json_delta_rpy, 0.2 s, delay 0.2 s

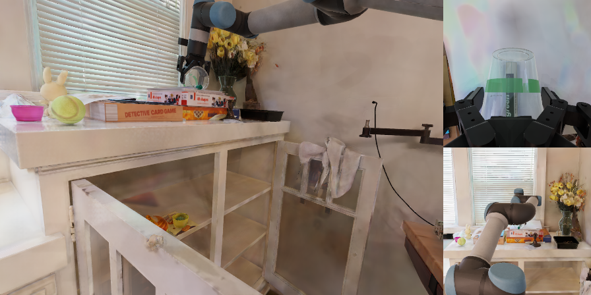R 896 -308 148, 22 -11 -97, -44 -90 0, 74. Camera 384 488 63, 40 -90 -19, -91 -42 6

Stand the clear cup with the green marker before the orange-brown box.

{"arm": {"position": {"x": -2.6, "y": 1.2, "z": 11.7}}}
